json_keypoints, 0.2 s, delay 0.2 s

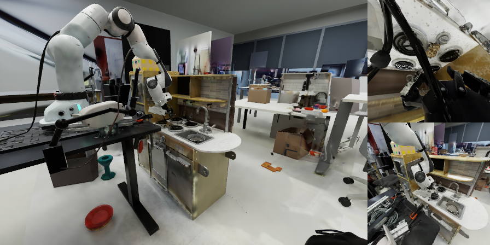R 590 50 106, 53 37 -76, -49 87 9, 61. Camera -49 -955 404, 60 74 -29, 78 -63 0
{"arm": {"points": [527.0, 4.9, 197.5, 610.1, 14.6, 102.5, 570.7, 84.7, 109.5]}}

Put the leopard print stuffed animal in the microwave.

{"arm": {"points": [531.5, 9.0, 175.9, 609.6, 12.1, 76.4, 578.4, 85.4, 86.7]}}
